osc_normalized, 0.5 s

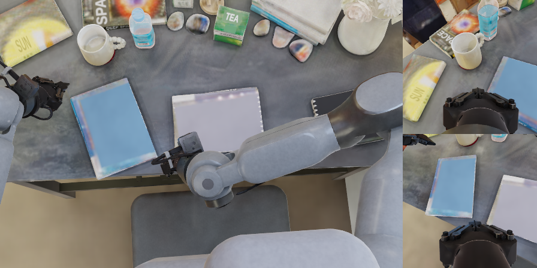R 325 109 80, 29 34 -89, 39 -89 -22, 0. L 532 356 73, 46 -31 -83, -71 -69 -13, 0. Camera 117 36 1325, 20 -1 -98, -7 -100 0

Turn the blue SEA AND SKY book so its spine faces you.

[-0.056, 0.175, -0.062, 0.034, -0.015, 0.037, 1.00, 0.036, -0.031, -0.046, 0.036, 0.019, -0.031, 1.00]
